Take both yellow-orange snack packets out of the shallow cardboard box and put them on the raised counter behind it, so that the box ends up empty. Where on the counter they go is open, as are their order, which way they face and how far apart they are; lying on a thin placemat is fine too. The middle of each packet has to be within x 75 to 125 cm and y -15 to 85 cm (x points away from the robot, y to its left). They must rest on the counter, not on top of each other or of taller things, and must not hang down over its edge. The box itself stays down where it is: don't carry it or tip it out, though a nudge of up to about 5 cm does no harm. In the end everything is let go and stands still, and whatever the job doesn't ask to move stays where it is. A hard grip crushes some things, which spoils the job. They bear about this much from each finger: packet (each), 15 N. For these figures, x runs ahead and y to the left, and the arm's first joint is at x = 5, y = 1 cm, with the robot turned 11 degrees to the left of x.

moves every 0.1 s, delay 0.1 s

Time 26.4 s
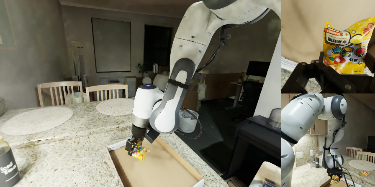C517 R494618379486599509445500416080e557463340

R501498499
R501498499
R501498499
R501498499
R501498499
R501498499
R501498499
R501498499
R501498499
R501498499
R501499499
R501499498
R501500498
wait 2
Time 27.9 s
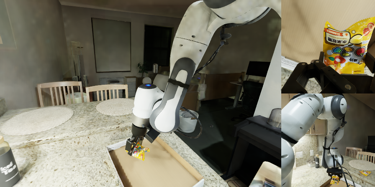C517 R494617378486599509446500416080e557463340

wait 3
R498495507
R496490513501501501500
R490480527501503501500
R486471539501504502500
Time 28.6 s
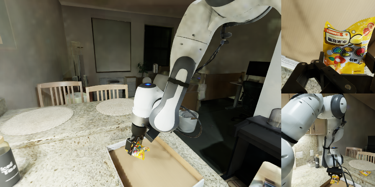C517 R493616379486599509445500416080e558462340

R479464556502505503500
R475459567502506503500
R471463576503507504500
R468468581502508504500
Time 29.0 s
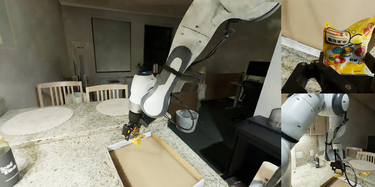C517 R488604393485598513440501420080e563460340

R465480585502508505500
R462491588501508505500
R461503590501508506500
R461511591501508506500
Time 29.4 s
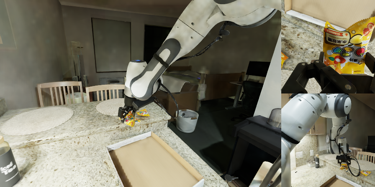C517 R480593416484597518434503425080e563464343

R462516587501507505500
R464518584501506505500
R468524576501505504500
R472529570501504503500e469585519
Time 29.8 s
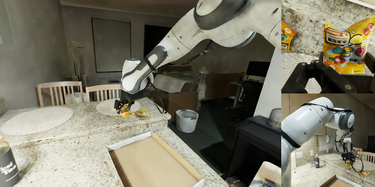C517 R471592437482596520429501429080e559478350

R479538558500503502500
R485545548
R490546537
R495544530
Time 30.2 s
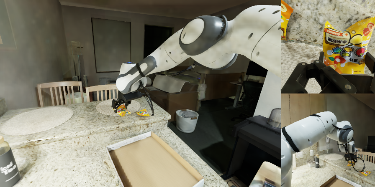C517 R465598449481596519428499431080e552494354

R500536524
R503529520
R505520517
R506515515
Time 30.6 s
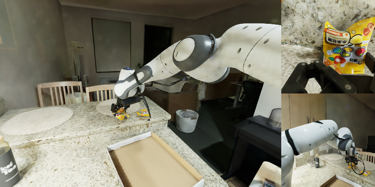C517 R462606452480596519428499431080e549505355

R507512514
R507512512
R508513511
R508513511
